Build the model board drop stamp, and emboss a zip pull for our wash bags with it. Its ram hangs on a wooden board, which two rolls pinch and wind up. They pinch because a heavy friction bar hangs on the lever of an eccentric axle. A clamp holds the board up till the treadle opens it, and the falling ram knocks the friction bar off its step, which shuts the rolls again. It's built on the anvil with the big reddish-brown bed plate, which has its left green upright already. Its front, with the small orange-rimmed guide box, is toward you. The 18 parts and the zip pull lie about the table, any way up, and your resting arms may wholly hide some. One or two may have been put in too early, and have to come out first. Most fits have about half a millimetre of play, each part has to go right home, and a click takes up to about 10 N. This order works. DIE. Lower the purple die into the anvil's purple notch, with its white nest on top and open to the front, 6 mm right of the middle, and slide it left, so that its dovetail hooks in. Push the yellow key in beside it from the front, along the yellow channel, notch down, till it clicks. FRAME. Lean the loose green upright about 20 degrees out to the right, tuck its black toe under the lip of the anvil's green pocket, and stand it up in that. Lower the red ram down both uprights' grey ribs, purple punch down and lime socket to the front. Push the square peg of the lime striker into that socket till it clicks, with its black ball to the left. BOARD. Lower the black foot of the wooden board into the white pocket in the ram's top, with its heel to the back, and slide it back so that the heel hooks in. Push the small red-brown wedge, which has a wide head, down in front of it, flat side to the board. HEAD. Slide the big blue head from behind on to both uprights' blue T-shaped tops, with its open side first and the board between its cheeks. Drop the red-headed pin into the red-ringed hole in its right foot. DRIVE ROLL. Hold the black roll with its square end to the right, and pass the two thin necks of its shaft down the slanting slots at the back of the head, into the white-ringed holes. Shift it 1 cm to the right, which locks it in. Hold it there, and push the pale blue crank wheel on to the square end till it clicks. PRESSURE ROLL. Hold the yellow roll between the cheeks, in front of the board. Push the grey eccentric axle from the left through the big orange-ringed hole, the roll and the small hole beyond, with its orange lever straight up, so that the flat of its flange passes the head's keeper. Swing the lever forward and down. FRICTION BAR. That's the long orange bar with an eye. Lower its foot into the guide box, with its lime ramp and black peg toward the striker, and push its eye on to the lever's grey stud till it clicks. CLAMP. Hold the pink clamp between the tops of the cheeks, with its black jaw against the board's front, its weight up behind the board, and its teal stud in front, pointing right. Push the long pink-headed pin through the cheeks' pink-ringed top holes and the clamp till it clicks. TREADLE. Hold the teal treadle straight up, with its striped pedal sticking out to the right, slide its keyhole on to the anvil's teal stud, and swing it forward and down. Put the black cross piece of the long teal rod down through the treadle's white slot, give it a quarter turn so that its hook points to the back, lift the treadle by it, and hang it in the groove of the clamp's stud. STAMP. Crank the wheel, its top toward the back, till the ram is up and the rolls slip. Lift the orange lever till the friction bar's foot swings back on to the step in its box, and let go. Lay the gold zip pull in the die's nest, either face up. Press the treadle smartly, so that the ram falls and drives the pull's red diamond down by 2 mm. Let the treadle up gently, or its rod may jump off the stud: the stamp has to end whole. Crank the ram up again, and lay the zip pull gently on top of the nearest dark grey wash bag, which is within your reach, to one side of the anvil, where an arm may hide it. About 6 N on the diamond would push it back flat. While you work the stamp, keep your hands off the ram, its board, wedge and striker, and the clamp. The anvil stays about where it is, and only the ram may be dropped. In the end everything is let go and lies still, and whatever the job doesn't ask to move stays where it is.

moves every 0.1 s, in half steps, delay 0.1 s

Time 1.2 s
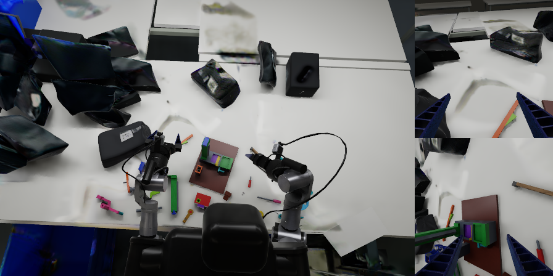C568 R553789342460572557568565466067e583773254 L457785377515529594599502484103e444778247

R455536433463524521500
R450534430463526521500
R450534430463526521500e487510468
R449536428463526521500e497508460
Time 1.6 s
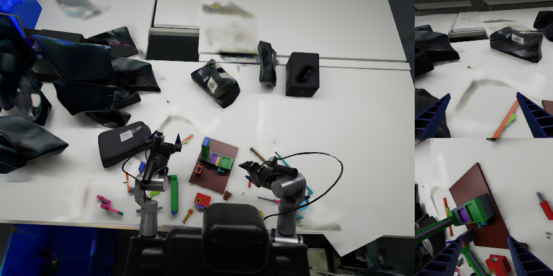C568 R544796329457579544548561437067e581775249 L457785377515529594599502484103e444778247

R449538424463526521500
R448536418463528521500
R449534417461528520500e483508441
R448532411462528518500e496502440
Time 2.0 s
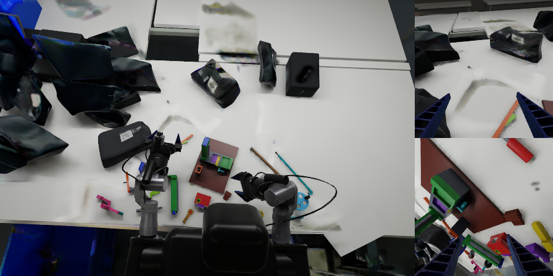C568 R533803313452582530524545414067e576777239 L457785377515529594599502484103e444778247

R451530406460526517500
R452524402459524516500
R455522404458524513500e487494439
R470520418466518504500e512492453
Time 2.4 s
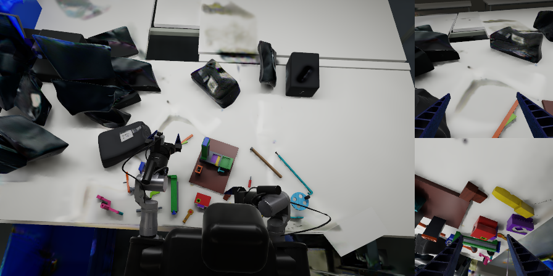C568 R523808294447583516501519402067e572777227 L457785377515529594599502484103e444778247

R486522429473512497500
R498512451483508494500
R504506464487504494500e533494493
R503500485495502497500e535494501
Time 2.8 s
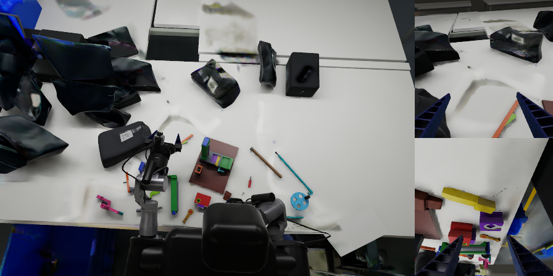C568 R521812281449586505492501400067e574776220 L457785377515529594599502484103e444778247

R502500497
hold
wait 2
R479498499
R461496498499502502500
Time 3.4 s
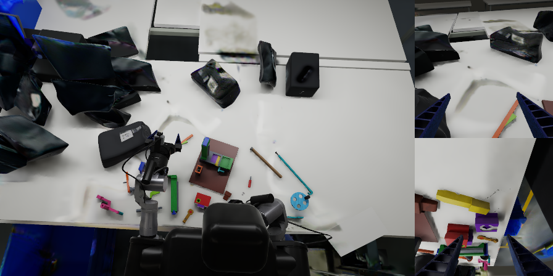C568 R521812280451587504492500400067e578776221 L457785377515529594599502484103e444778247

R459508497e514498507
R476524501e536494507
R488530497
R488524497
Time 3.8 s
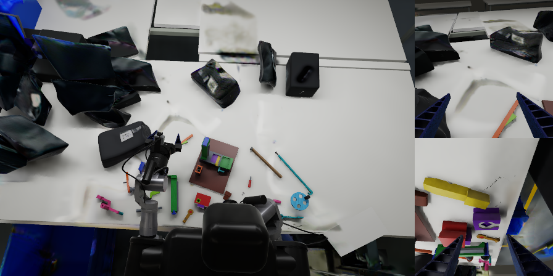C568 R515814280450586505491500400067e580775222 L457785377515529594599502484103e444778247

R489520498e530494510
R492516497e541492515
R495514497
R492512497
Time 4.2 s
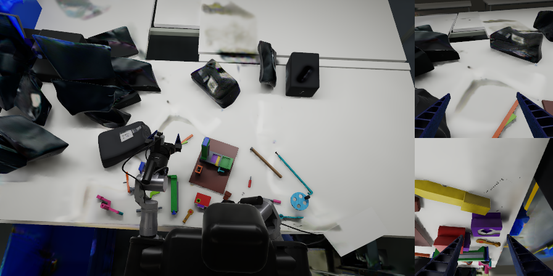C568 R513818280450586505491500400067e584775224 L457785377515529594599502484103e444778247

R494514498e516496508
R494514498e520496510
R498510499500500500460
R498504499500500500460
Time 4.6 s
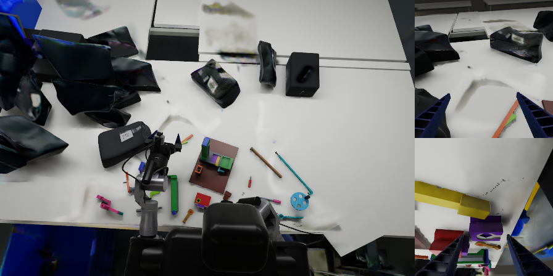C568 R511820280450586505491500400060e586774225 L457785377515529594599502484103e444778247

R501502498498500499460
R501502498498500499460
R502502497498500499460
R502502497500500500460
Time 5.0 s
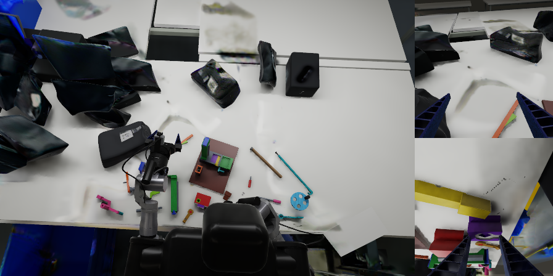C568 R511820281450586505491500400044e586774225 L457785377515529594599502484103e444778247

hold
hold
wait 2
R501488498
R500474500
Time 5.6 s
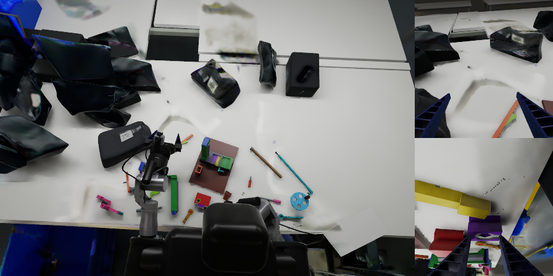C568 R511820280450586505491500400044e587774225 L457785377515529594599502484103e443778246

R505448510495502504490 L511504483500512507500
R510430521490504508490e525498557 L524508468500524512500e413480479
R521444571495508508490e530494582 L540516442500534519500e393470466
R529468610499512504490 L555522426501540524500
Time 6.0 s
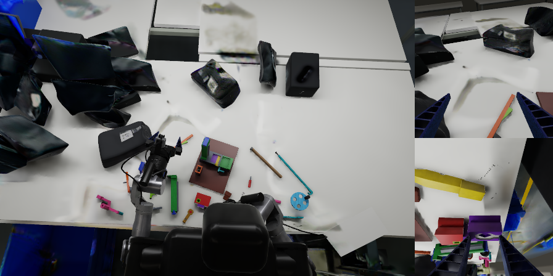C568 R513811282447585500490493401044e588774232 L460786372524530592596507473103e434776244

R524482632498516503490 L559524417499542523500
R514486633497512505490 L556520415500542522500
R495480633497512508490e497476608 L554518413503542521500
R478472629496512509490e492468607 L552520412501540520500
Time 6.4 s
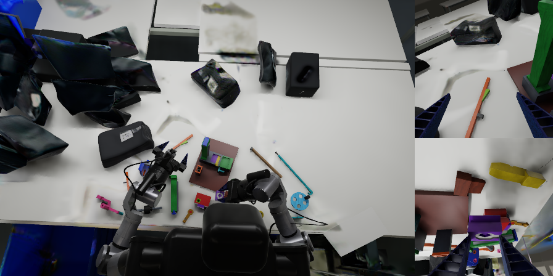C568 R517807306445583502482490402044e589772251 L471790356545535582581523446103e417767237

R477456623498510511490 L547520416501538517500
R479442620498510511490 L545518420502536516500
R495462621500512507490 L537518424502532516500
R505486620502514504490 L534516429501530513500
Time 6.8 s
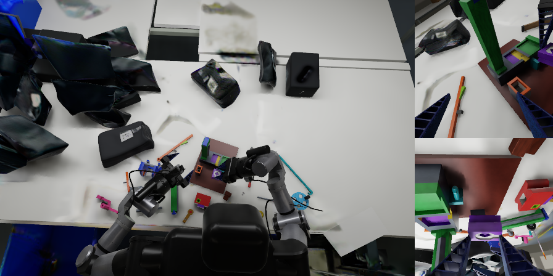C568 R514799331440580505475487404044e586765270 L481793340560541569560533428103e404757236

R505508594501514503490 L524512444501524510500
R495510573503510502490 L517510459500516507500
R490510544502506501490 L512504474501510503500
R488502530 L508504484499506502500
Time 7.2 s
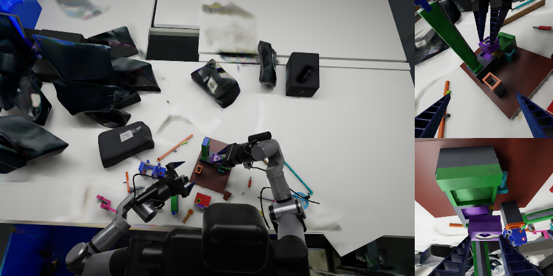C568 R515801348440579510468488406044e582760279 L485795330567544560547538420103e399750237

R490498515e502490511 L503502492
R493496507e507494504 L502500497
R498496503
R495496504
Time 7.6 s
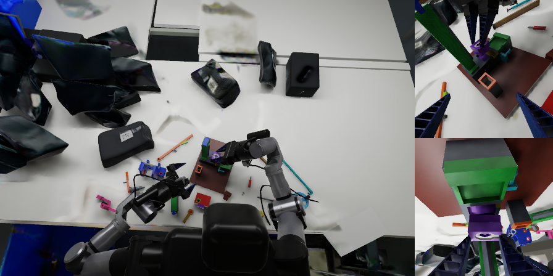C568 R514802350440579511467488406044e581758281 L486796329568545558545538419103e398749237

R495494504
R496494502
R496496502
R497498501
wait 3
R500504500
R501510498
R502516497
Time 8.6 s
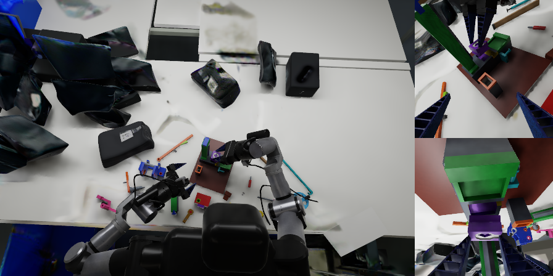C568 R513801351439579511467488406044e581758282 L486796329568545558545538419103e398749237

R502516497501500498490
R502514497
R501512498
R501512498
